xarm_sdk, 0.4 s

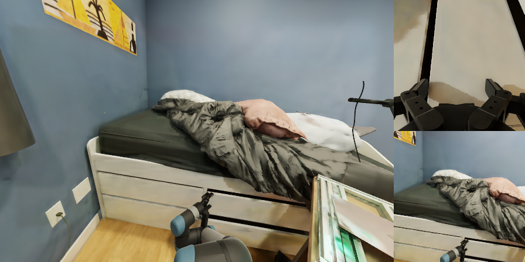R 557 -472 438, -3 -99 -13, -9 13 -99, 85. Camera 270 93 1141, 61 -71 -35, -73 -67 11
arm.set_servo_cartesian([557.1, -472.3, 437.7, -97.5, -5.2, 178.8])
arm.set_gripper_position(850)

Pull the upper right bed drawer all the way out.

arm.set_servo_cartesian([549.0, -464.1, 441.2, -97.9, -6.1, 178.7])
arm.set_gripper_position(849)
